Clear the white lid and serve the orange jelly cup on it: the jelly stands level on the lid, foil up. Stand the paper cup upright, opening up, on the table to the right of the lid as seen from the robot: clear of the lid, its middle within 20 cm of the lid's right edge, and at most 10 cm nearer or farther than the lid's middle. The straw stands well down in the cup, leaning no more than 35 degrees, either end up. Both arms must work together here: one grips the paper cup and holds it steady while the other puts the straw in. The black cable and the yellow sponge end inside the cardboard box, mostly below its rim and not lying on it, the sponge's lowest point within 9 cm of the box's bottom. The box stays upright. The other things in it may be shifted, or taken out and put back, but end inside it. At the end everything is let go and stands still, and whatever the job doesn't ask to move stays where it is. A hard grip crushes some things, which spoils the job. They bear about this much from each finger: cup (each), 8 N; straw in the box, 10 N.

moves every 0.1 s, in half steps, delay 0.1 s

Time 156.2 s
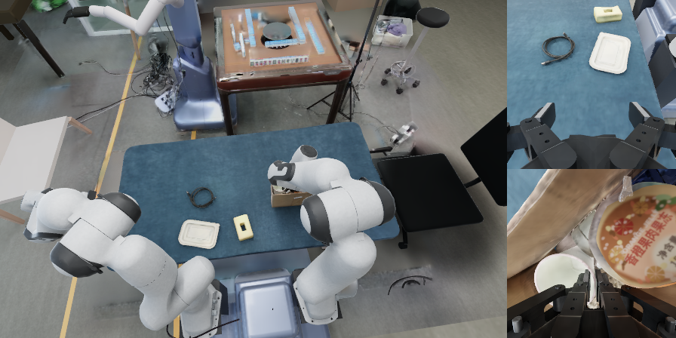C559 R532786389481598499578514439007e554644307 L355760346571570510514500401085e401653295

R503486494
R501486494
R501486494
R501486494
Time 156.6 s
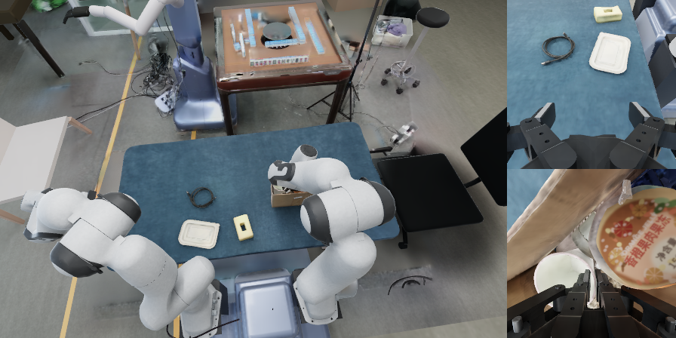C559 R532785390481598498578514439007e554644307 L355760346571570510514500401085e401653295

R501488494
R499488494
R499488494
R499490494
R501494492
R503498492
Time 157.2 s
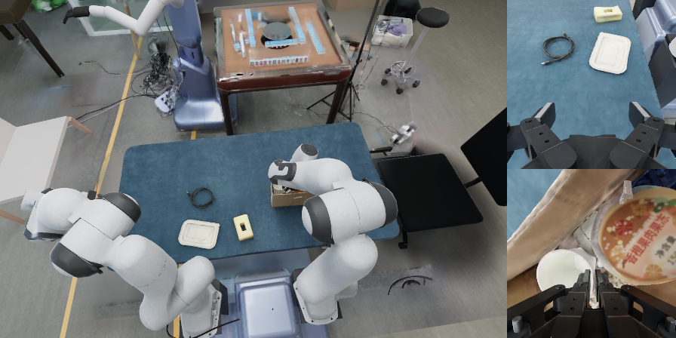C559 R532784390480598499577515439007e555643306 L355760346571570510514500401085e401653295

R503502492
R503504494
R502504498
hold
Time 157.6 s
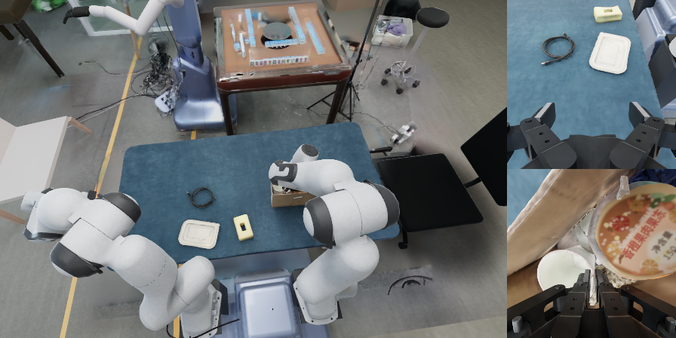C559 R532784388480598498577515438007e555643305 L355760346571570510514500401085e401653295

R502500504
R502500504
R502500504
R502500504
R500500504
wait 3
R498504504
R498506504
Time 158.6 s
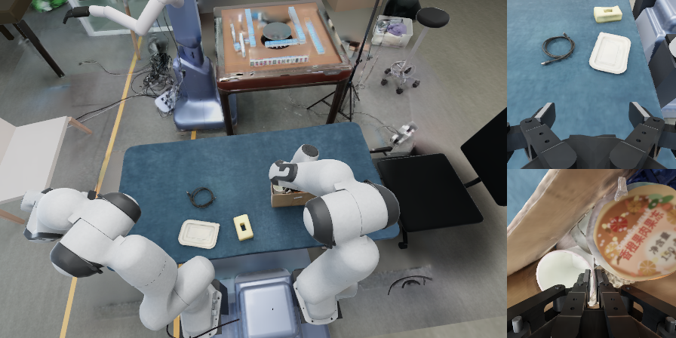C559 R532784389480598498577515438007e555643305 L355760346571570510514500401085e401653295

R498508502
R498512502
R498514502
R498516502
R498516502500500500505
R498518502500500500505
R498518502500500500505
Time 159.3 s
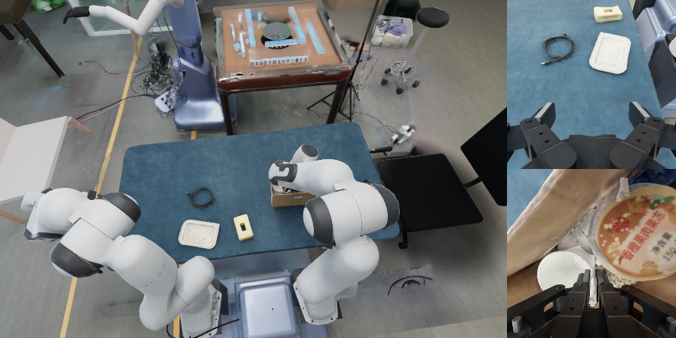C559 R532784389480598499577515439012e555643305 L355760346571570510514500401085e401653295

R498518500
R498518500
R500518500
R500516500
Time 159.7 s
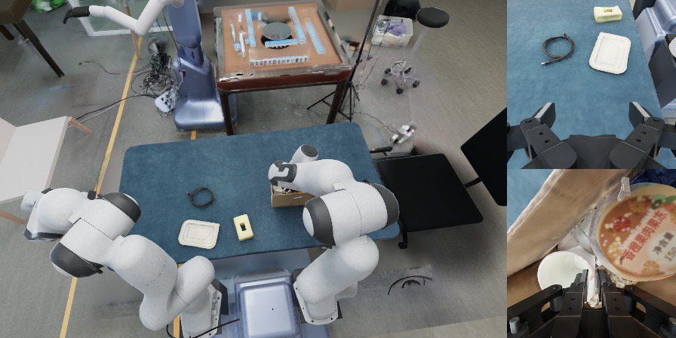C559 R532784389481598499578515439012e555643306 L355760346571570510514500401085e401653295

R498512502
R498506502
R498504502
hold
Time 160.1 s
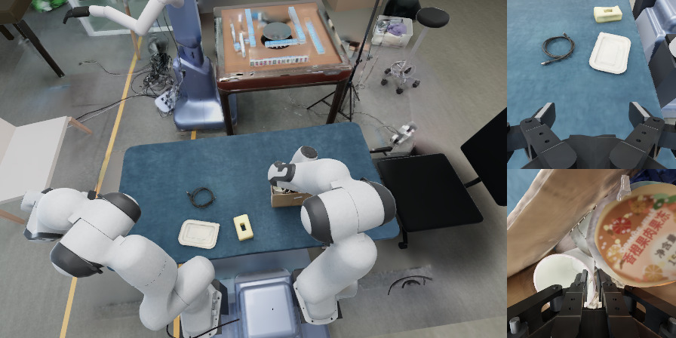C559 R532786389480598499577515439012e554644307 L355760346571570510514500401085e401653295

hold
hold
hold
hold
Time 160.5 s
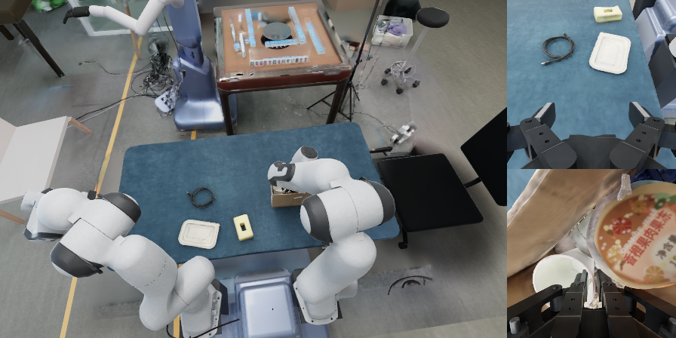C559 R532786389480598499577515439012e554644307 L355760346571570510514500401085e401653295

R498496502
R498496502500498502500
R496496500500494502500
R496496500
R496498498
R496498498
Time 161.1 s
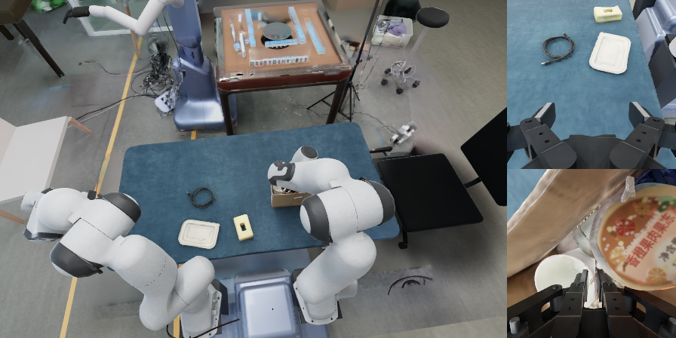C559 R532786389480598499579516440012e553644307 L355760346571570510514500401085e401653295

R498498496
R498498496498500500494
R500498498498500500494
R500498498500500500495
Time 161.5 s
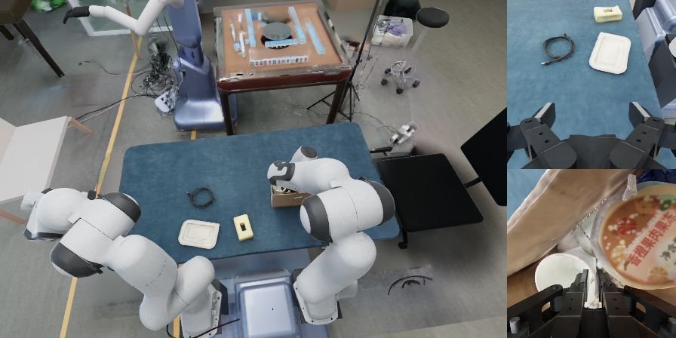C559 R532786389480598499579516440006e553644307 L355760346571570510514500401085e401653295

hold
hold
hold
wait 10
R500498500500500500514
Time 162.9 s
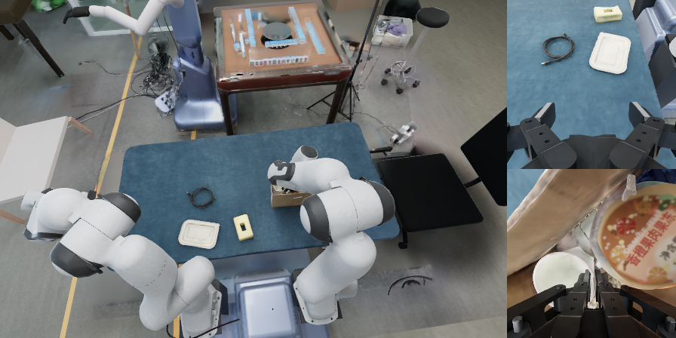C559 R532786389480598499579516440006e553644307 L355760346571570510514500401085e401653295

R500498500500500500505
hold
R500498500500500500493
hold
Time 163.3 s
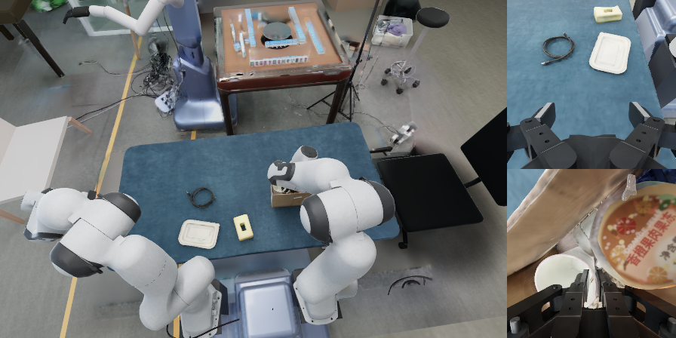C559 R532786389480598499579516440011e554644307 L355760346571570510514500401085e401653295

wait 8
R500500498500500500494
R500500498500500500494
R500500498500500500495
hold
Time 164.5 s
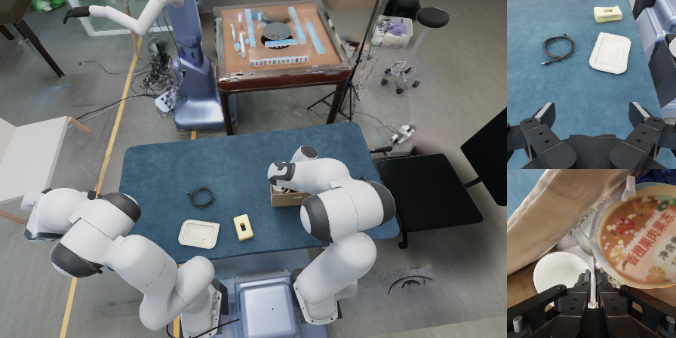C559 R531786389479598499579516440005e554644307 L355760346571570510514500401085e401653295

hold
hold
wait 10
R500500500500500500514
R500500500500500500505
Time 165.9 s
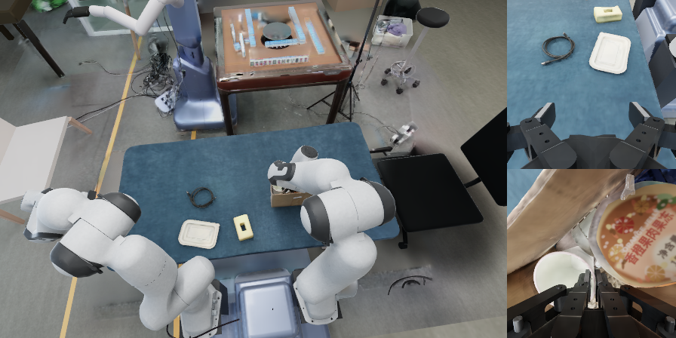C559 R531786389479598499579516440007e554644307 L355760346571570510514500401085e401653295

hold
R500500500500500500493
hold
hold
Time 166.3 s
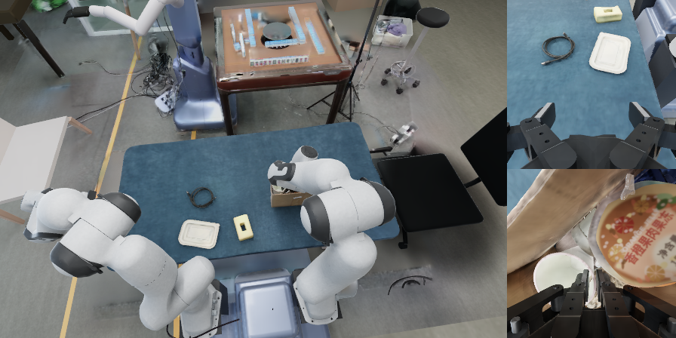C559 R532786389479598499579516440010e554644307 L355760346571570510514500401085e401653295

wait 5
R500500502500500500495
R500500502500500500495
R500500502500500500495
hold
hold
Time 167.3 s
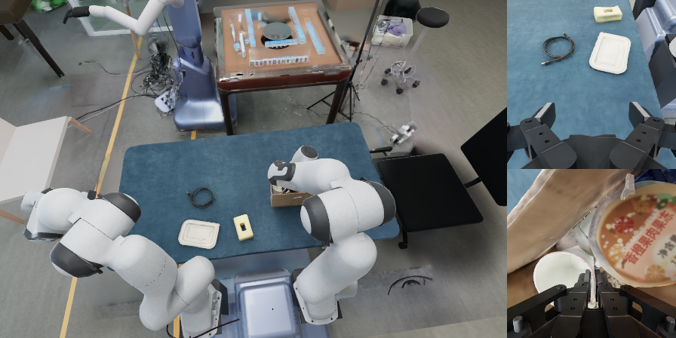C559 R531786389479598499579516441005e554644307 L355760346571570510514500401085e401653295

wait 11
R502500500
R502498500
R504494500
R504490500
R506486501
R506482499
R504478498
R504474496
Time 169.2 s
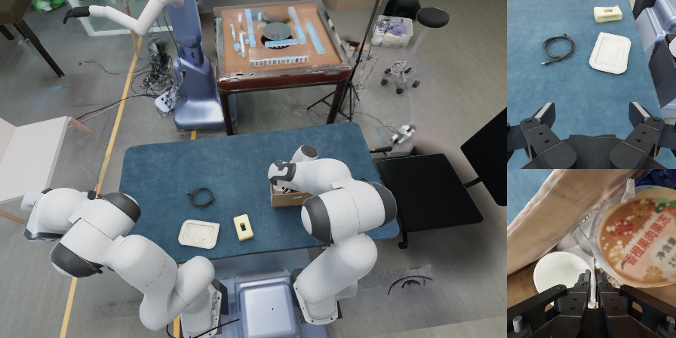C559 R532785389480598499579516441005e554643306 L355760346571570510514500401085e401653295

R504474496
R505474495
R505478495
R505480493
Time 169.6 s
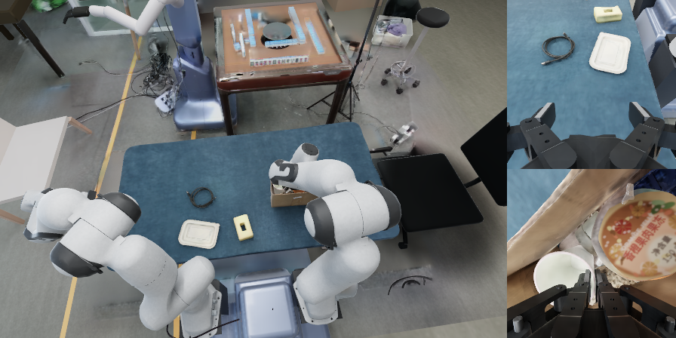C559 R532781390480598499579516441005e556643304 L355760346571570510514500401085e401653295

R507486493
R507490493
R507494493
R507496493
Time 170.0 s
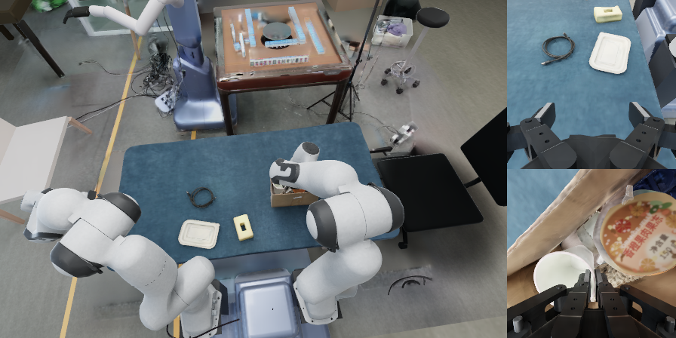C559 R532780390480598499579516441005e557642303 L355760346571570510514500401085e401653295

R505496493
R505496493
R503496494
R500498496
